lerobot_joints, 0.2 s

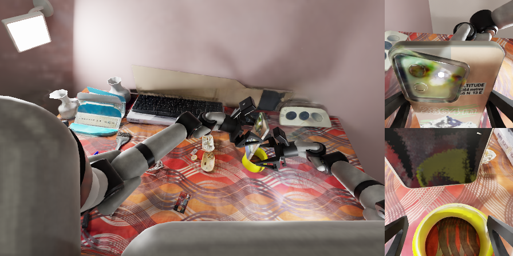R joints -11 34 -12 -60 12 -27 -79, 499 -197 67, 12 90 -43, 99 -14 -2, 87. L joints -23 15 -44 -85 13 5 -51, 498 -162 197, -4 -94 -33, -100 4 -1, 78. Torso joints 686. Base. Camera 66 58 667, 69 0 -72, 0 -100 0
{"right_j1.pos": -10.6, "right_j2.pos": 33.5, "right_j3.pos": -11.9, "right_j4.pos": -60.3, "right_j5.pos": 12.1, "right_j6.pos": -26.8, "right_j7.pos": -78.7, "right_grip.pos": 97, "left_j1.pos": -23.3, "left_j2.pos": 14.8, "left_j3.pos": -44.0, "left_j4.pos": -84.5, "left_j5.pos": 12.6, "left_j6.pos": 5.5, "left_j7.pos": -50.9, "left_grip.pos": 87, "t1.pos": 685.8, "forward.pos": 0.0, "left.pos": 0.0, "turn_left.pos": 0.0}

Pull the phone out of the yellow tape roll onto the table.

{"right_j1.pos": -10.3, "right_j2.pos": 37.1, "right_j3.pos": -11.8, "right_j4.pos": -62.2, "right_j5.pos": 15.1, "right_j6.pos": -26.3, "right_j7.pos": -79.7, "right_grip.pos": 98, "left_j1.pos": -28.2, "left_j2.pos": 17.9, "left_j3.pos": -49.6, "left_j4.pos": -88.4, "left_j5.pos": 9.2, "left_j6.pos": 11.7, "left_j7.pos": -51.7, "left_grip.pos": 73, "t1.pos": 685.8, "forward.pos": 0.0, "left.pos": 0.0, "turn_left.pos": 0.1}
